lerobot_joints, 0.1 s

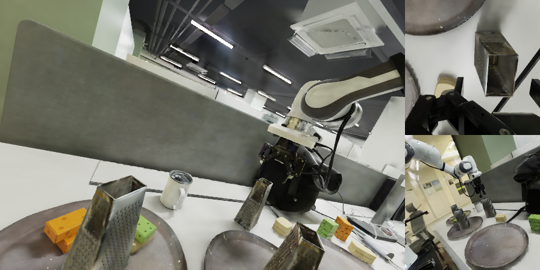R joints -11 33 13 -94 -8 126 66, 690 -2 209, 1 -1 -100, 89 46 1, 83. Camera 312 513 346, 88 -45 -16, -37 -86 36
{"j1.pos": -11.0, "j2.pos": 33.0, "j3.pos": 12.9, "j4.pos": -93.6, "j5.pos": -7.9, "j6.pos": 126.3, "j7.pos": 66.4, "grip.pos": 93}

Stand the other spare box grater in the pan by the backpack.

{"j1.pos": -10.5, "j2.pos": 35.4, "j3.pos": 13.0, "j4.pos": -89.8, "j5.pos": -8.1, "j6.pos": 124.1, "j7.pos": 66.0, "grip.pos": 92}
